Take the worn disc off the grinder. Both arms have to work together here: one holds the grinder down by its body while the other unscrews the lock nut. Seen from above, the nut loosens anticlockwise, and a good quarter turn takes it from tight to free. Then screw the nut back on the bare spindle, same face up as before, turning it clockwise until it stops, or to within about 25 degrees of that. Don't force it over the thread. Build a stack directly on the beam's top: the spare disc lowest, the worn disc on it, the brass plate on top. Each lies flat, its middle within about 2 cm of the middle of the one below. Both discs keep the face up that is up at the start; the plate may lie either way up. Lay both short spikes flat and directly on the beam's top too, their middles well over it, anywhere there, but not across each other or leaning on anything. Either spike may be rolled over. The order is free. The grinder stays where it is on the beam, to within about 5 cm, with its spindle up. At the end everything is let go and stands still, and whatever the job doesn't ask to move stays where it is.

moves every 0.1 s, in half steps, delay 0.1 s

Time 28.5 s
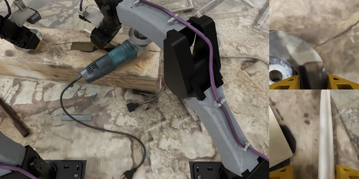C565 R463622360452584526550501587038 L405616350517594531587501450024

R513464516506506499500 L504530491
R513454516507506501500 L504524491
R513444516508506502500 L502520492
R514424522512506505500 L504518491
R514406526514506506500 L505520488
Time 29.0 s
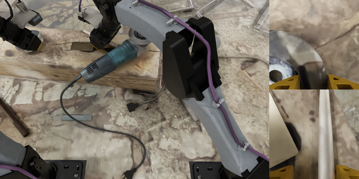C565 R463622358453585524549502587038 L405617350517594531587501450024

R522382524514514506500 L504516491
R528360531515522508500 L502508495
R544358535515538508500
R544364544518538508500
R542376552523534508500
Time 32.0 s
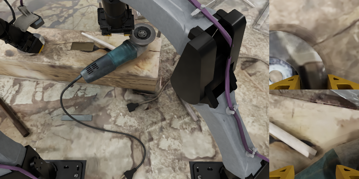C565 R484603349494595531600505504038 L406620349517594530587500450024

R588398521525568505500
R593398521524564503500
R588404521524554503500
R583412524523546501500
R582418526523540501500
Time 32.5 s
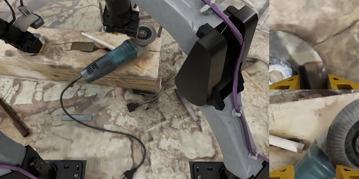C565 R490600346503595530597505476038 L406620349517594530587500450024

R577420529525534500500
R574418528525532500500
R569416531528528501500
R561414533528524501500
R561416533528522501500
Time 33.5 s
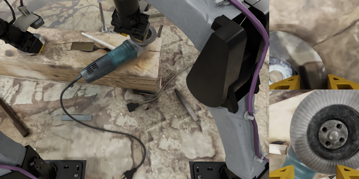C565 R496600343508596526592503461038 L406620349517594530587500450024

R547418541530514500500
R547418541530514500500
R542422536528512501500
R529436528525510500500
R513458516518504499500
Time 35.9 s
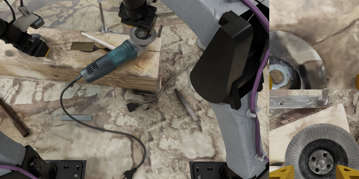C565 R503597350514593533589503455038 L406620349517594529587500450084

R504508495492494498500 L497446506
R504508495493492499500 L498438505
R503508494493492499500 L502418504
R503508494493494499500 L506400499504502503500
R503508494493494499500 L523392488505506502500
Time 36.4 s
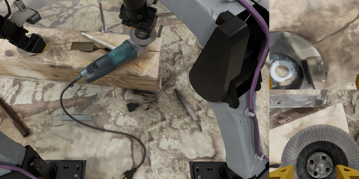C565 R503599351514593533589502455038 L406614349518594528587499450084

R503508494493494499500 L541392476507508501500
R503506494493494499500 L546416471506510499500
R504506495495494498500 L560438468505512497500
R504506495495496498500 L570458462504516495500
R503504496 L584476453502518492500
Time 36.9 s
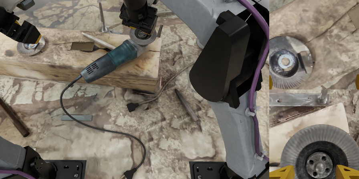C565 R503599350513594532590502457038 L411599346517593532585502447084

R502504495 L590480452504522491500
R503504496 L590480456509524491500
L588482462513524491500
L589484466515524490500
L588484473517526489500
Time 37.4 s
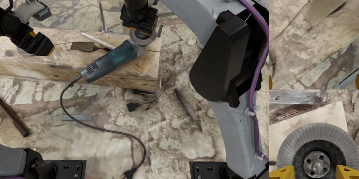C565 R503599350514594530591500458038 L427599334524593526578498437084

L586484479519526490500
R498496501 L586484479519524490500
R499494503 L588486478518524488500
R499494503 L585486481518522488500
R497494504 L562486494517514489500
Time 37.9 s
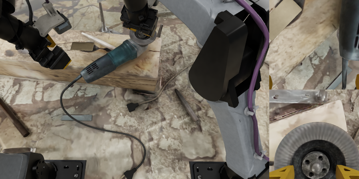C565 R504600350514595529591499458038 L443599325532592525567497426084

R499494503 L554486496515510490500
R498496501 L549486499515506490500
L552486495513506491500
L545484499513506491500
L538484502511504492500
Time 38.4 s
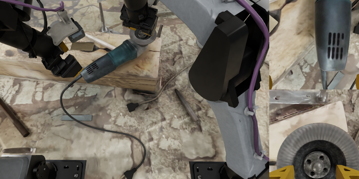C565 R503599350514594530591500458038 L452600321535590525561498421084

L531486504511502492500
L531486504509502491500
L530486505510502493500
L528484505511502492500
L523486506510500493500
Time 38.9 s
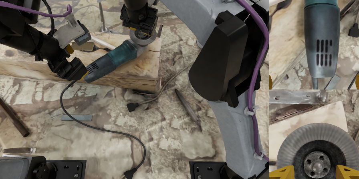C565 R503599350514594530591500458038 L456601319537590525560498420084

L522486507510500493500
L523484508510500493500
L520486507510500493500
L516484509510500493500
L513484511511500494500
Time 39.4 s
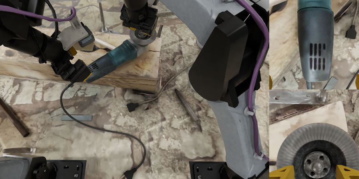C565 R503599350514594530591500458038 L458601318537589525559498420084

L511484512511500494500
L511484512511502494500
L510484510509502495500
L510486510508502494500
L510490506504502495500
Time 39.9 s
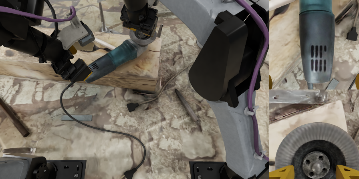C565 R504600350514595529591500458038 L459600319538588527559499420084

L507494505
L504496503
hold
hold
hold
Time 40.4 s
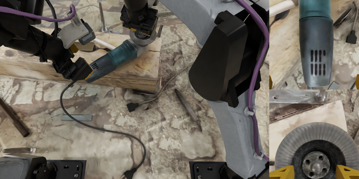C565 R504600350514595529591500458038 L460599319540587528559499419084

hold
L501502502
L504506503
L513522507500496500500
L521538509
L526558511498494501500
L524570515496492502500
L513560516497492504500
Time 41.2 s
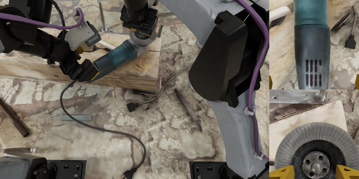C565 R504600350514595529591500458038 L464602320542586530559499419084

L509558520498492505500
L504552520499492507500
L503552519499494507500
L500554513497494506500
L499550512497494506500
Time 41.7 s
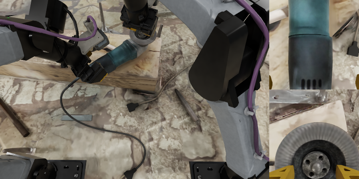C565 R504600350514595529591500458038 L468608322542585531560499420084

L498546510498496508500
L499546507496496509500
L497546506496496509500
L497546506495496507500
L493544504495496507500
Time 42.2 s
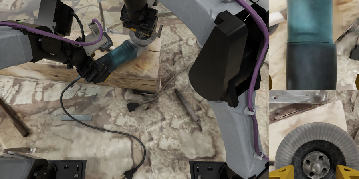C565 R504600350514595529591500458038 L470612324542585532560500420084

L495542503495496507500
L493538499495496507500
L492534498494496510500
L489534497494496510500
L489532497494498510500
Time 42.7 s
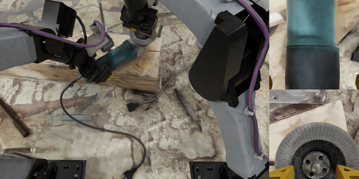C565 R504600350514595529591500458038 L471613325542585532561500421084

L489532497493498508500
L489528497495498507500
L492518498497498504500
L496508500
hold
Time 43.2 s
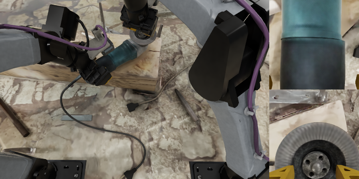C565 R504600350514595529591500458038 L469617324539587530562500421084

hold
hold
hold
hold
R501500502 L498500501498500501460
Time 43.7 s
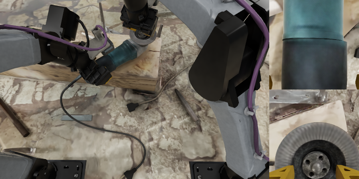C565 R504600350514595529591500458038 L469617325539587531562500421084

R503500501 L498500501498500501460
R504502503 L498498501500500500460
R505504504 L497498504500500500460
R503504505 L497498504500500500460
R504506507 L499498503500502500460
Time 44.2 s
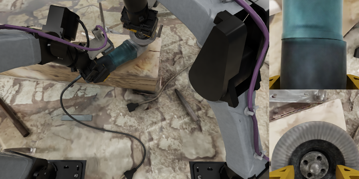C565 R504601349515595528591498458038 L469617324539587530562500421061

R504506507
R504508507
R504508507
R504510507
R504510507
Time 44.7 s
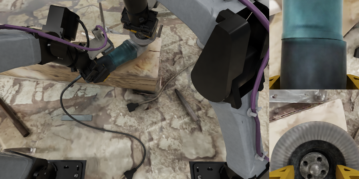C565 R504601349514595529591499458038 L469617324539587530562500421061

R504508507
R504508507
R503508505
R503508505
R502508504
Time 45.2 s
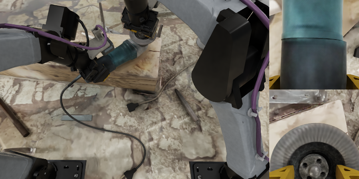C565 R504601350514594530590500457038 L469617325539587530561499421061

R501506502
R500506500
R500506500
R500506500
R500506500
R500504500
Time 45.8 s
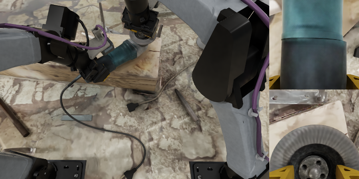C565 R504602350514594530590500457038 L469617325539587530561499421061

R498506501
R500506500
R500504500
R500504500
R500504500
R498504501500500500463
R498504501500500500463
R500504500499500498471
R498504501499500498471
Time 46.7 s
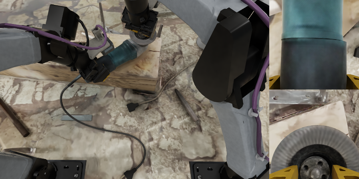C565 R504602350514594530591500458030 L469617325539587530561499421061

R498504501499500498471
hold
hold
hold
hold
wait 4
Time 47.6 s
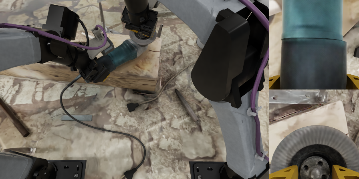C565 R504602350514595530591500458030 L469617325539587530561499421061

R498502501500496500490
R500502500500490500490
R498502501502474499490
R498502501502460499490
R498502501502448499490
R498502501500442500490
R498502501498436501490
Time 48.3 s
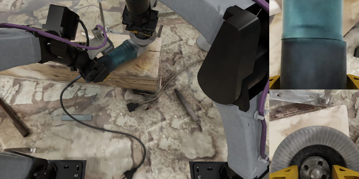C565 R504602350511594533596499471030 L469617325539587530561499421061

R498502501498436501490
R498502501498434501490
R498502501498434501490
R498502501499434503490
R500502500499434503490
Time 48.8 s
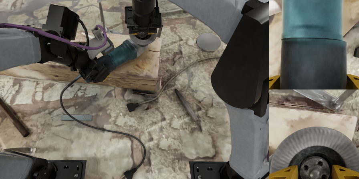C565 R504602350500594533600498504030 L469617325539587530561499421061

R500502500499432503490
R500502500499434503490
R500502500500434504490
R500502500502434504490
R500502500502436504490
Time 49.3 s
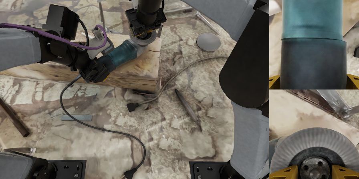C565 R504602350489595529592498539030 L469617325539587530561499421061

R502502499502436504490
R502502499500436504490
R502500499500436504490
R503500501500438504490
R503498501500440504490
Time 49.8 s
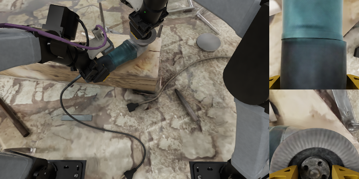C565 R504602350479595523572499570030 L469617325539587530561499421061

R503498501500440504490
R503498501500440504490
R503498501500440504490
R503498501500440504490
R504498500500442504490
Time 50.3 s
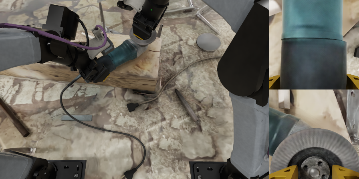C565 R504601350472595514543500590030 L469617325539587530561499421061

R504498500500444504490
R504498500500454504490
R504498503500464504490
R504500503500478504490
R504500503501488506490
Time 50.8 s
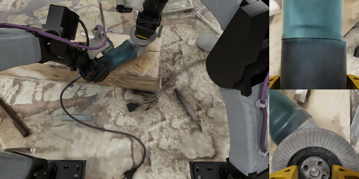C565 R504601350470595505516500599030 L469617325539587530561500421061

R505500504501494506490
R505500504499498507490
R506498506498500505490
R505498504
R505494504
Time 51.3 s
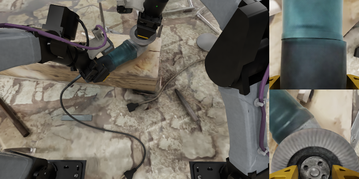C565 R504601350468595503512501599030 L469617325539587530561500421061

R504490503
R504486503
R504482503
R504478503
R504476503
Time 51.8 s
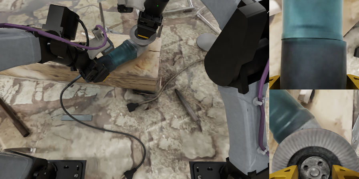C565 R504601350467595502512502599030 L469617325539587530561500421061

R504474503
R504472503
R504472503
R504472503
R504474503505500502490
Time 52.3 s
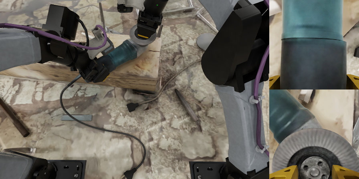C565 R504601350468595501512503599030 L469617325539587530561500421061

R504472503505500502490
R504476503
R504478503
R498488496
R490490490
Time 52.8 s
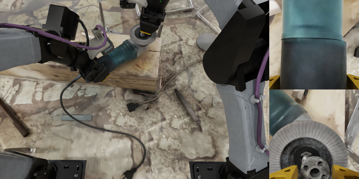C565 R506599352469595504514500599030 L469617325539587530561500421061

R483492486
R487492489
R487492489
R487492489
R488492491
R492492493
R497494495
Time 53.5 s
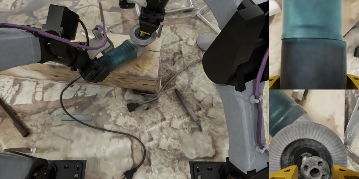C565 R505598352469595504513500599030 L469617325539587530561500421061

R500494496
R500494496
R501494497
R501494497
R504494498
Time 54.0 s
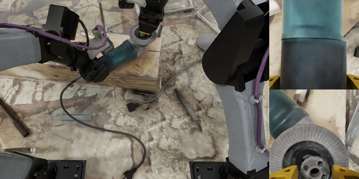C565 R505598351468595504513500599030 L469617325539587530561500421061

R504496498
R504496498
R504496498
hold
hold
hold
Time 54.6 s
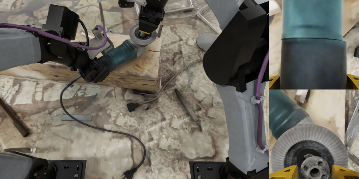C565 R505597351468595504513500599030 L469617325539587530561500421061

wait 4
R500498500 L500500500500500500517
R500494500 L500500500500500500517
R500486500504502503490 L499498498500500500515
R497478504508502502490 L496498493
R503468501509502504490 L492492486
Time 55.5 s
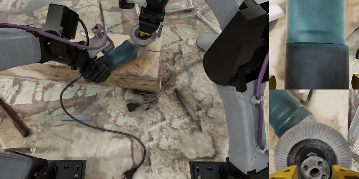C565 R505597350468595502513502599030 L470617326540586532561501421076

R505462502512502505490 L490486485
R525468487505502502490 L485478481
R537474476503500501490 L481472478
R550482471 L481468474495500503500
R555486471503500501490 L484468470492502502500
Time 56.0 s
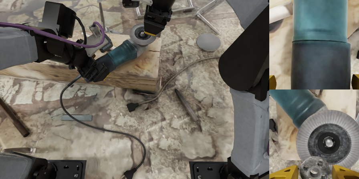C565 R510592343469595501513503599030 L468615326539586533562502422076

R554488473508500502490 L482468467490502503500
R549490476511498503490 L478466464490502503500
R549500474509498504490 L489452472490500503500
R550504475511498503490 L501438481488498502500
R543508484511498503490 L520432499488492502500
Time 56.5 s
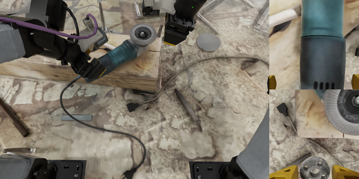C565 R522590332470595499514505599030 L466607326539585535562503422076

R535510488511496503490 L533436507485488506500
R520508503511496503490 L528468494479486507500
R510508510509496504490 L530490497473482510500
R506506515508498502490 L529506503468476513500
R502506517508498502490 L538504516471474513500
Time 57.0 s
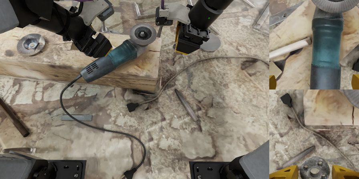C565 R529591326469595501513504599030 L474591334538584539566505425076

R500504516508500502490 L543500525473472512500
R500502516506500503490 L538508525474470514500
R500500516506500503490 L537518526474470514500
R499500519505500502490 L535528522474472514500
R499502519505500502490 L531534520474474514500
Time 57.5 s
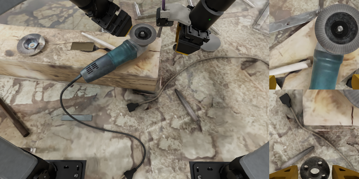C565 R529591326469595501513503599030 L486586345532586539575502434076

R500502516 L514534504476478515500
R500502513 L509536500478482514500
R498502510 L509536495478484514500
R498502505 L513534502480486513500
R497502504 L508538494481490515500
